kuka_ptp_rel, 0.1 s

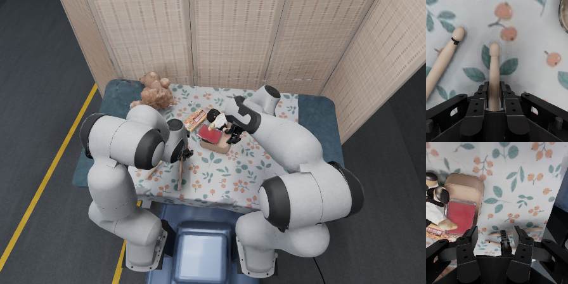R joints 11 -14 -2 -147 30 130 40, 412 -108 232, -5 39 -92, -99 8 9, 50. L joints -21 13 3 -155 -2 168 -62, 384 131 30, 1 1 -100, 2 -100 -1, 15. Camera -153 -41 1196, 48 1 -88, 4 -100 1

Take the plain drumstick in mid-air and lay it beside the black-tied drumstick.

R: PTP_REL {A1 0.50, A2 0.09, A3 -0.38, A4 -0.10, A5 0.29, A6 0.81, A7 -4.17}
L: PTP_REL {A1 -0.01, A2 -0.07, A3 0.01, A4 -0.03, A5 -0.03, A6 0.00, A7 0.07}
L: GRIP(42.0)
